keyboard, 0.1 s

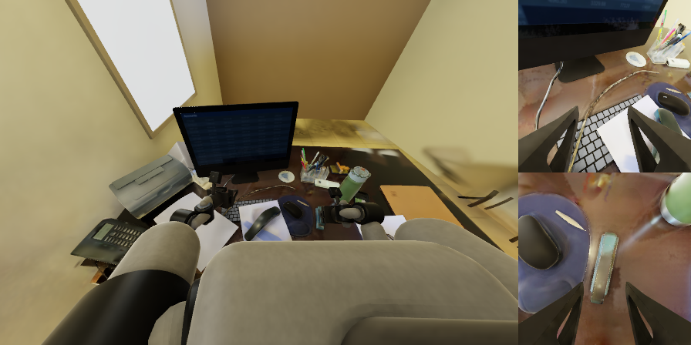R 313 598 317, -1 89 45, 100 2 -2, 50. L -120 519 390, 41 46 79, 91 -21 -36, 57. Base. Camera 683, 1 72 70, 100 -1 0

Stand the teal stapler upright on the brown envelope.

R> a3 f4 w2 e1
